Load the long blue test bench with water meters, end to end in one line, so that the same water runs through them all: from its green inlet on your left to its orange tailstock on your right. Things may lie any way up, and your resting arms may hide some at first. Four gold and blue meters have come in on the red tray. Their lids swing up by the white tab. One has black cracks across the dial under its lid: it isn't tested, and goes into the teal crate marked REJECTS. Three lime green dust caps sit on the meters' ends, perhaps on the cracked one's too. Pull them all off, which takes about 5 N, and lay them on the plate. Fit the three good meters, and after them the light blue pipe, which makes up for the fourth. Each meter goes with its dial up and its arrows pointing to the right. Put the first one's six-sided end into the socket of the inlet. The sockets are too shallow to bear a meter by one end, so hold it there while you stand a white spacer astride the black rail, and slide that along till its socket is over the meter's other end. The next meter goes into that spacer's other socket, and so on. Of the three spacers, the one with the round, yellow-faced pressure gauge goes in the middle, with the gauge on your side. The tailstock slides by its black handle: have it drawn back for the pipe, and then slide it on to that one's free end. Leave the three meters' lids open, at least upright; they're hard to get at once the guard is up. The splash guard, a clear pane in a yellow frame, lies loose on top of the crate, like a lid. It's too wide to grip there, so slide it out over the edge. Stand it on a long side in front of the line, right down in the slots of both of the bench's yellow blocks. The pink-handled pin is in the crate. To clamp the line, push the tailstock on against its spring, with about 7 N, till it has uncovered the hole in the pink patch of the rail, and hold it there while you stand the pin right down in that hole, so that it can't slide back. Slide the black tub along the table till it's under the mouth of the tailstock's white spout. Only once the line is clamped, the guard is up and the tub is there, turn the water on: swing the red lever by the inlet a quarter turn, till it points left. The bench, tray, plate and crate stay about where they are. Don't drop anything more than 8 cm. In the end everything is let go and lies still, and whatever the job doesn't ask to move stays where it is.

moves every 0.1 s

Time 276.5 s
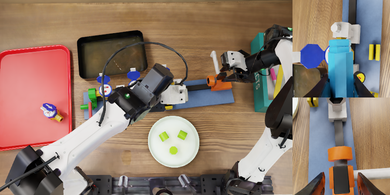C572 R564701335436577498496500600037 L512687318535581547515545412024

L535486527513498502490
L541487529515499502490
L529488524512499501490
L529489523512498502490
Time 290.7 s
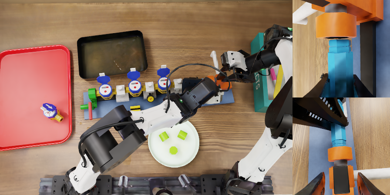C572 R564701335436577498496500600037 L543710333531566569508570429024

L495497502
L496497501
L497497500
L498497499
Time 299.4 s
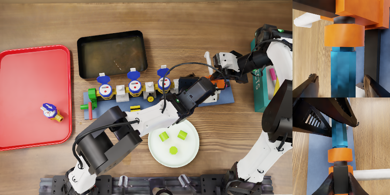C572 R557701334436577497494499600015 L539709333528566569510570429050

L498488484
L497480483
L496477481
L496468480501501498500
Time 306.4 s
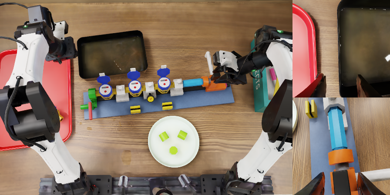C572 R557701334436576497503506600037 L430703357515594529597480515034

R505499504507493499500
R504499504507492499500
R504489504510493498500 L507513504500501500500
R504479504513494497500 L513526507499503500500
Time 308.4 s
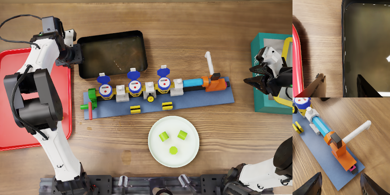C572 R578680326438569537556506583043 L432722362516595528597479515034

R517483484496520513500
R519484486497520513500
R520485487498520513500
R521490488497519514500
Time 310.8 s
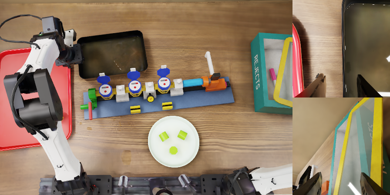C572 R641694319467525591556583498043 L432722362516595528597479515034

R510517502500509526500
R505515501499507527500
R507515502500506522500
R507517502500506521500
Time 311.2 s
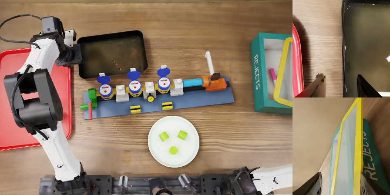C572 R646699321471518594541591495043 L432722362516595528597479515034

R503517500499505521500
R500514501498504520500
R499511502499503518500
R498509503499502516500
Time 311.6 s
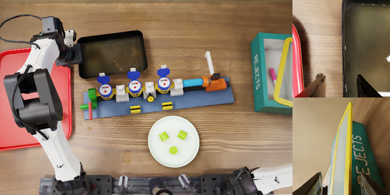C572 R649702322474513596531595495043 L432722362516595528597479515034

R496510504498501516500
R496511504498501514500
R496510505499500512500
R494510505499500512500
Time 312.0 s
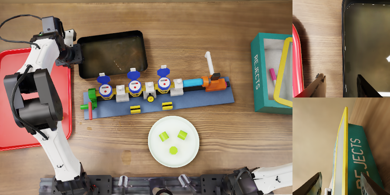C572 R652703323476511596524597495043 L432722362516595528597479515034

R492509504499499510500
R491508502498499509500
R491506502498499505500
R492505502
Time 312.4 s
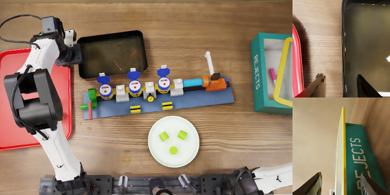C572 R652704323475510596516598494043 L432722362516595528597479515034

R492505502
R492505502
R494504501
R497502501
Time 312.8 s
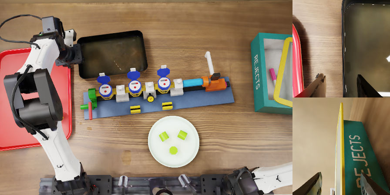C572 R650705324474510596514599493043 L432722362516595528597479515034

hold
hold
hold
hold
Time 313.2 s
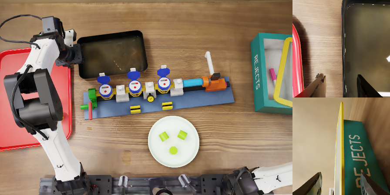C572 R649706324474510596516599494043 L432722362516595528597479515034

hold
L500499501501500500466
L500499500501500500466
L501500500500500500490
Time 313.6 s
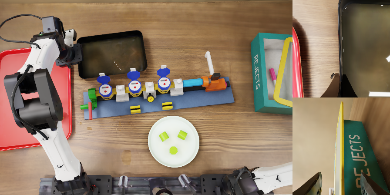C572 R649706324474510596516599494043 L432722362516595528597479514002

hold
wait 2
R498500507500499500500 L510493501502500501499
R496501514 L520486503503500501499
R495502520500498501500 L528487503
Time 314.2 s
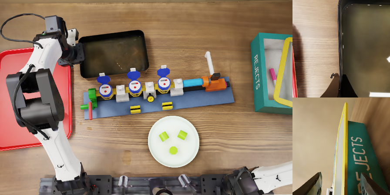C572 R649704327473510596521598496043 L435722363515595528597480514003

R494506521498498506500 L531488501
R497506523497499506500 L529488500
R501501526498499503500 L527488498
R505495529 L526488498502499498499
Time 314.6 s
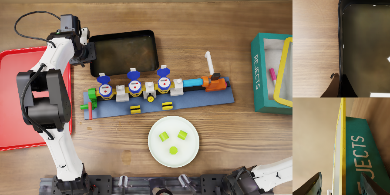C572 R645706335469510595518598495043 L444722363514595528597482513003

R508492531501500499500 L527488498502499498499
R504498524500500502500 L528487498502499498499
R500506517498499506500 L529488498502498498499
R501506509498500506500 L530487504503498498499
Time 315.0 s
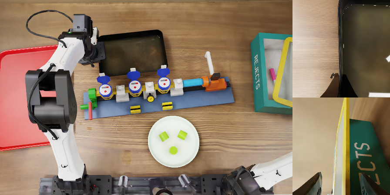C572 R644707341467510594517598495043 L453722364514595528597481513003

R505502505 L530487510504498498499
R506498504 L529486510504499498499
R506497504 L529486510504499497499
R506497504 L529488510504498497499
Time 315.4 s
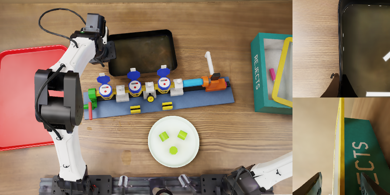C572 R644707342467510594515599495043 L462721364514595529598482512003

R506497504 L529490509503498497499
R506498503 L529491507502498497499
R504498502 L529493504500498497499
R502499501 L529494503500498497499
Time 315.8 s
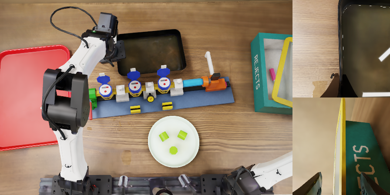C572 R645707342467510594515599495043 L470720364514595529598482512003

L530495504500498497499
L531495505501498497499
L531495506501498496499
L530495505501498496499
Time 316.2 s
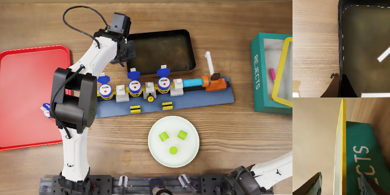C572 R645707342467510594515599495043 L479720364514595529598482512003

L530494506501498497499
L530494505500498497499
L531494505501498497499
L531495505501498496499
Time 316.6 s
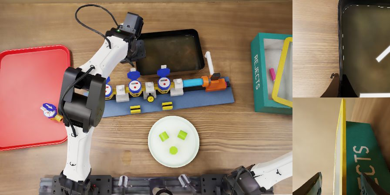C572 R645707342467510594515599495043 L489720364514595529598482512003

L531494504500498496499
L529494505500498497499
L526494505501498497499
L522494504501498496499
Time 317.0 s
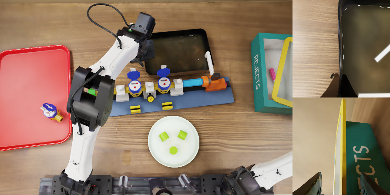C572 R645707342467510594515599495043 L497720365514595529598482512003

L517497502500498497499
L514498502500498497499
L512500501500499497499
L511502500
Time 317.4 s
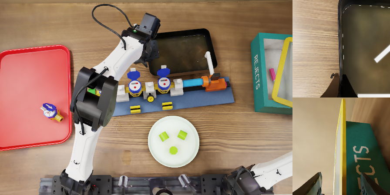C572 R645707342467510594515599495043 L500720364514595529597482513003

L512504500499499498499
L512505499
L511505499
L508504499
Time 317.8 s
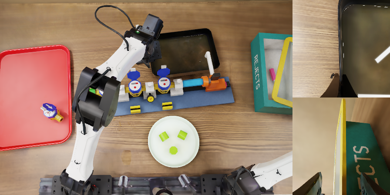C572 R645707342467510594515599495043 L502721364514595529597481514003

L506503500
L505503500
L506503500
L504503500
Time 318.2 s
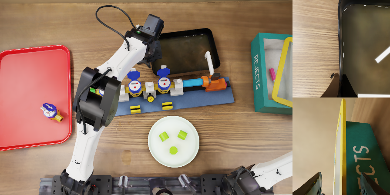C572 R645707342467510594515599495043 L503721364514595529597481514003

L503502499
L502502499
L501501499
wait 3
R500500500500500499460 L501501499499501500527
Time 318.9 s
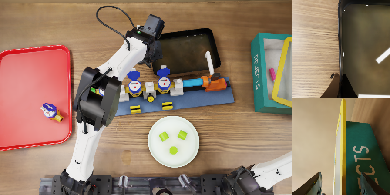C572 R645707342467510594515599495032 L503721364515595529597480515007

R500500500500500499460 L501501499499501500527
R500500500500500500481 L500501499499501500516
R500501500500500499495 L496503498
R500501499500500499495 L495503499
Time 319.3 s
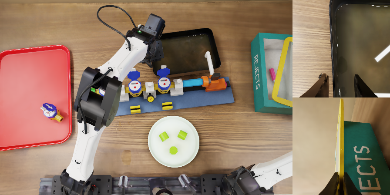C572 R645707343467510594514599495006 L505721364517594528597479514028

R500501499500500498495 L495503500
R499476499501500497495 L496483498501500501500
R497451498501500495495 L496461497503500500500
R485432495503495491495 L490445498504500498500
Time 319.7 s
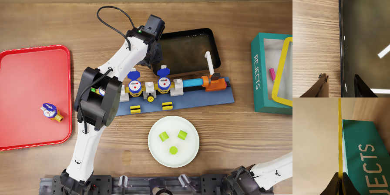C572 R644702342466512593512599492004 L503721360514596523597482515028

R474420492506491486500 L484429502507501496500
R466424492509487482500 L475435503506503496536
R464429493512486478500 L464451503504505498536
R464434494515485477497 L457470499501506500516
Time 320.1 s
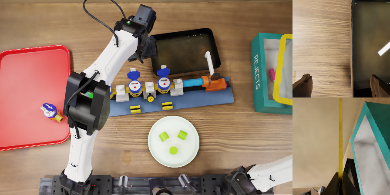C572 R635689339460518590519597489004 L495708360515596523598482512064

R471445495515487480497 L466481497500506501500
R470447494515487480497 L466480494501508501500
R466448492513487481497 L464476492501510501500
R462445492514486480497 L457473491501510501500
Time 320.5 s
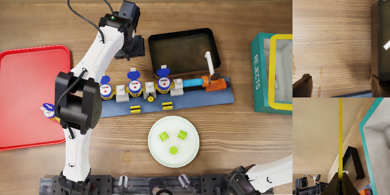C572 R625682336452523585530595492004 L484706359515597518599484506064

R474450496515489481497 L466476494502508501500
R474452496516489481497 L467479492502508501500
R469456493514489484497 L466481487501509501500
R462455492514488485497 L458479485501510501500
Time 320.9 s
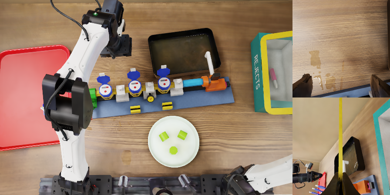C572 R615676334445526579545589501004 L473703357514598516599486498064

R472457496514491487497 L467480489502508501500
R472458495514491488497 L468480488502508501500
R468459492512490490497 L467482483501509501500
R461459491512488489497 L460482480500510502500
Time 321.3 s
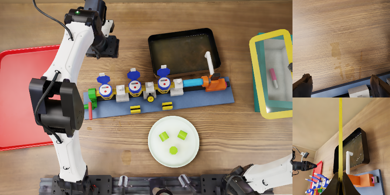C572 R606671332439530573553584511004 L462700355514598513599487491064

R472462495513491490497 L468483485501508501500
R471467493512492492497 L469484484502509501500
R466473489509491495497 L468485480501510502500
R457476486507489496497 L461484476500510502500
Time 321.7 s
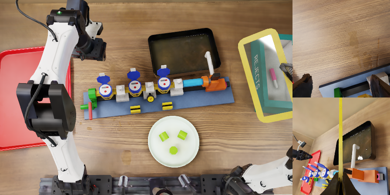C572 R596667329433533567560577522004 L451698351513599511598489484064

R467479490507493497497 L470485482502507501500
R469480490508493497497 L471487480502508502500
R467480489506493498497 L470489475500509503500
R462479488507491497497 L463489471500509505500
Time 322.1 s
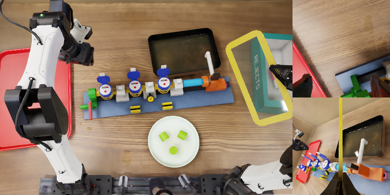C572 R588665327430536562563571531004 L443696347512599509597490477064

R467479489506493499497 L467489476501507505500
R467480488506493499497 L468489473500508505500
R465482488506491499497 L468491469499510504500
R460482486506490498497 L463492465499510505500
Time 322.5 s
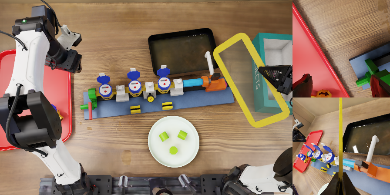C572 R579663325426539555565564542004 L433695340511599506595492471064

R470483489505493500497 L472492473500508504500
R470484489506494499497 L473493472501509505500
R467485490507492498497 L472496468501510505500
R461484489507491497497 L467497463501510505500
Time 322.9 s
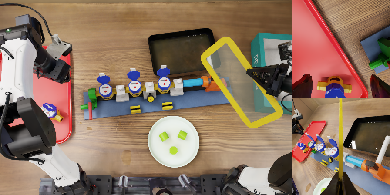C572 R569662323423543548564556552004 L424696332509600504593493463064

R461484488507490498497 L468498462501510506500
R462486486506490499497 L473500459500511506500
R463488486505490499497 L476502457499511506500
R473489489504493501497 L482500468500509505500
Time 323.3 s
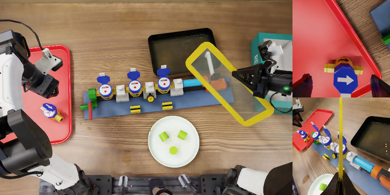C572 R557660320421547539560544567004 L414697319505600502589496454064

R470489487504492500497 L486502466500510505500
R465490486504490499497 L489505461499511505500
R463490485504490500497 L490505459498510504500
R461490484504489499497 L491501473499507504500
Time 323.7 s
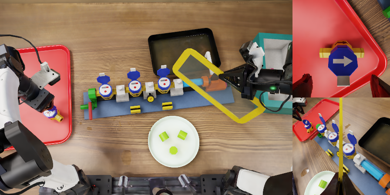C572 R547660318420551532552535578004 L411699310503600499584497446064

R459492483504488499497 L495499486500504503500
R466493484502490500497 L497498491501502503500
R466494483502490500497 L498498492
R463494483503488499497 L498498492
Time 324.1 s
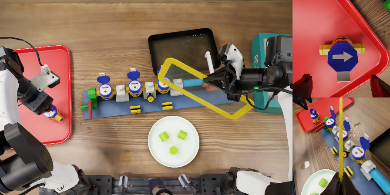C572 R536661315419555522541525588004 L411699309502600499582498443064

R468493484502490500497 L498498492
R467491488504490500497 L498498494
R464488494507489499497 L499499496
R468487494505491500497
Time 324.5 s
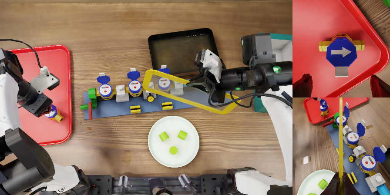C572 R526662312420558514529517594004 L410699307501600500583500444064

R468488493505490500497
R465491493506488499497
R469491493504489500497
R468493492505487500497
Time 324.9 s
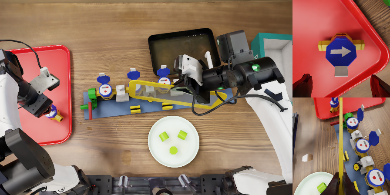C572 R514663310422563504513509599004 L410699307500600500583500444064

R465494492507485500497
R470492493506488501497
R471496494506488501497
R470499495507488501497
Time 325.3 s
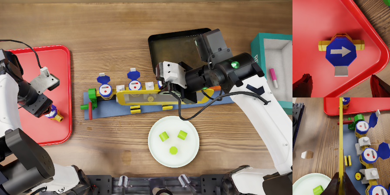C572 R504666308425566496496502600004 L410699307500600500583500444064

R475512495504490501497
R485522495499494501497
R494527495496498500497
R498533497493500501497
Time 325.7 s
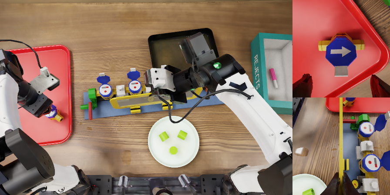C572 R500674308427568493488498599004 L410699307500600500583500444064

R500530500493501503497
R501523502493502505497
R501517500494502505497
R500511499494502505497
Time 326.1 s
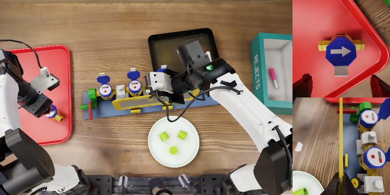C572 R500684310428569492487498599004 L410699307500600500583500444064

R498508496494502505497
R498506496494502505497
R499504495493502505497
R496500496494502505497
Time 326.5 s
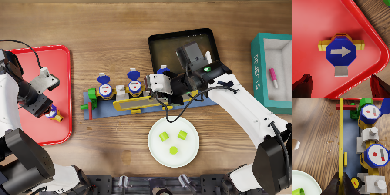C572 R500688311428569492487498599004 L410699307500600500583500444064

R494497499496502505497
R492495499497501505497
R492495499496501505497
R493495498496502504497
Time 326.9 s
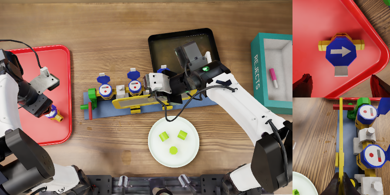C572 R499689313427568493487496599004 L410699307500600500583500444064

R494493497496502504497
R495492496496502504497
R495492495495502504497
R495492495495502504497
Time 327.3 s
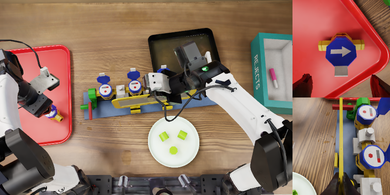C572 R499689313427568494487495599004 L410699307500600500583500444064

R495492495495502504497
R496492496495502504497
R497493496496501504497
R498494497498500503497
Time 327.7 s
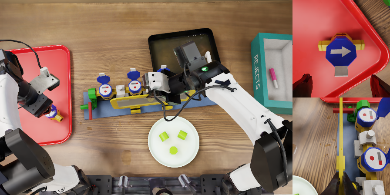C572 R498688312426566492489499599004 L410699307500600500583500444064

R499496498
R500497499
R500498499
R501498500
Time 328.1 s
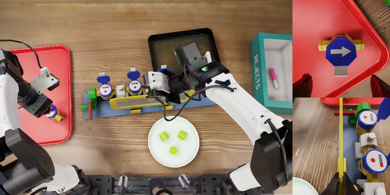C572 R497688312425565491489500599004 L410699307500600500583500444064

hold
hold
hold
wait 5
R500504499 L500515500498500499500
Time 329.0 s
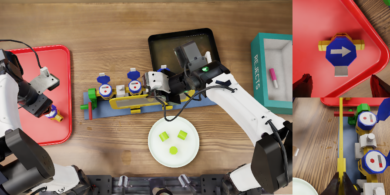C572 R497687312424565492489499599004 L410699307500600500583500444064

R500507499500501499497 L500528499
R500509499 L501534497496500498500
R500507500500501498497 L502529495494500497500
R499506500 L502526496495500497500
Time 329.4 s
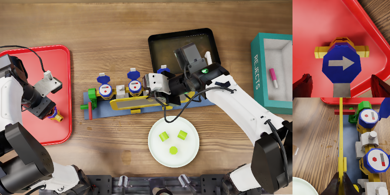C572 R498689311425565492489499599004 L410707307500600500583500444064

R499506501 L501524497497500498500
R499507501 L502524497497500498500
R499507500 L502522496496500498500
R499507500 L502519497496500498500
